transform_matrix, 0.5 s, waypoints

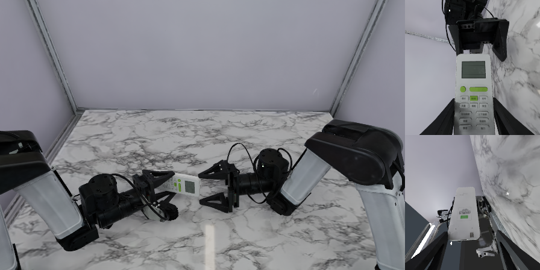R 238 -2 105, -12 99 -3, -31 -6 -95, 80. L 247 86 113, 59 -80 -12, -27 -6 -96, 55. Camera -166 2 638, 76 0 -65, 1 -100 1
right matrix: 0.943 -0.309 -0.122 0.238 0.107 -0.064 0.992 -0.002 -0.314 -0.949 -0.028 0.105; gripper: 0.080
left matrix: -0.758 -0.268 0.595 0.247 -0.604 -0.056 -0.795 0.086 0.247 -0.962 -0.120 0.113; gripper: 0.055

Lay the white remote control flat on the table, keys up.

right matrix: 0.952 -0.273 -0.136 0.239 0.131 -0.038 0.991 -0.043 -0.276 -0.961 -0.001 0.131
left matrix: -0.656 -0.559 0.507 0.267 -0.607 -0.007 -0.794 0.072 0.448 -0.829 -0.335 0.090; gripper: 0.044
